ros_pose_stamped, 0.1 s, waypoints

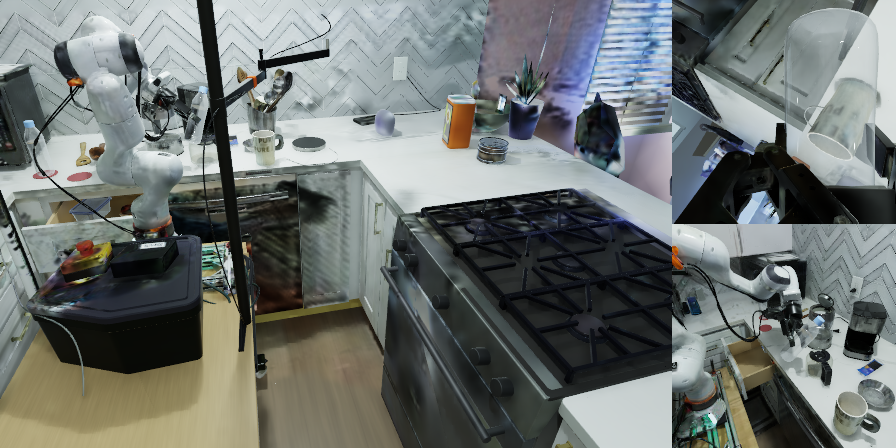R 385 -148 206, -27 -76 -60, 85 10 -51, 60. Camera -1355 -348 727, 85 -16 -50, -19 -98 0
pose: {position: {x: 0.3854, y: -0.1476, z: 0.2063}, orientation: {x: 0.514, y: 0.731, z: -0.433, w: 0.120}}
gripper: {position: 0.0605}

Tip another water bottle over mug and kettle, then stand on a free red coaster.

pose: {position: {x: 0.3552, y: -0.1934, z: 0.2214}, orientation: {x: 0.490, y: 0.744, z: -0.453, w: -0.010}}
gripper: {position: 0.0201}
